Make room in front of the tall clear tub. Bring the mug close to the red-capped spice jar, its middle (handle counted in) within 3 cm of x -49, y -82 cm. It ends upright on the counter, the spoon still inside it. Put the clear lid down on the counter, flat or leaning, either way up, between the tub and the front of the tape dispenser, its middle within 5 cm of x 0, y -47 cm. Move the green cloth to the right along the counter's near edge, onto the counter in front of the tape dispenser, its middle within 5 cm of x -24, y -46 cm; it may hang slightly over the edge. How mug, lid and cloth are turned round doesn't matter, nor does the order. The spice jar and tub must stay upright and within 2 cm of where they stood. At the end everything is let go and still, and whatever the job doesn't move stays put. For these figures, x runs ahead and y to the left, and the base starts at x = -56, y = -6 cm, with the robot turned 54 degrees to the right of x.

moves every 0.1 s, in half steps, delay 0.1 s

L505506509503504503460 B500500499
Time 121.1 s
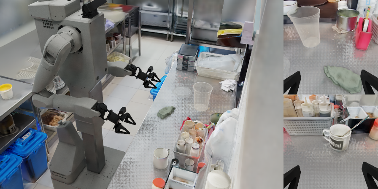C534 R487782570587536467464500407089e340769632 L529777683587534465463501407090e379769737 E500560

R498504501 L509510512505510507460
R498504501 L522518530512518510460
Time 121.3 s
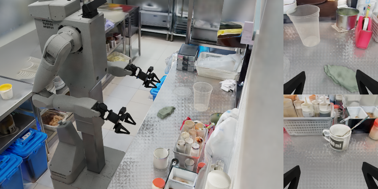C534 R487782570587536467464500407090e340769632 L530778684586536464461502408065e380769739 E500560

R498504501 L531524542518524513480
L541532559523530517500
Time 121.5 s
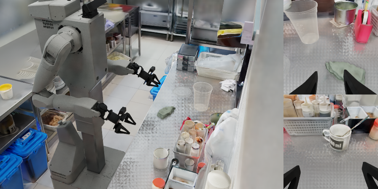C534 R487782570587536467464500407090e340769632 L532781687582542460454504411036e385769745 E500560

L549536567527534522500
L553542572531540525500e631464645
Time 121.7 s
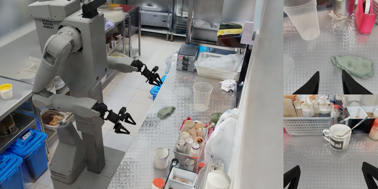C534 R487782570587536467464500407090e340769632 L535784693576549457447508416034e393769755 E500560

L560546584534544528500e652444659
L567552599540550532500e672420673
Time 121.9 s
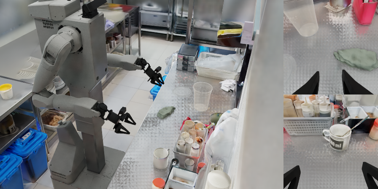C534 R487782570587536467464500407090e340769632 L538787697569556453439510421034e401767763 E500560

L575558613543554535500e693396679
L582562627549560539500e715370680
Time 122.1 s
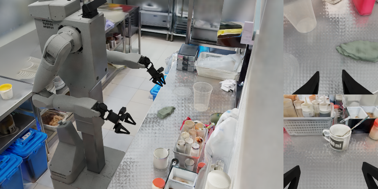C534 R487782570587536467464500407090e340769632 L541790701562562451432511428034e408764772 E500560

L590568643555566543500e736348674
L595572657559570548500e752330659
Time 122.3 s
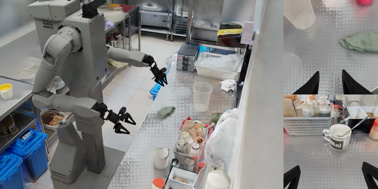C534 R487782570587536467464500407090e340769632 L544793704554568450425512435034e417760779 E500560

L605574676564574551500e764320640
L609570688566574550500e761322615
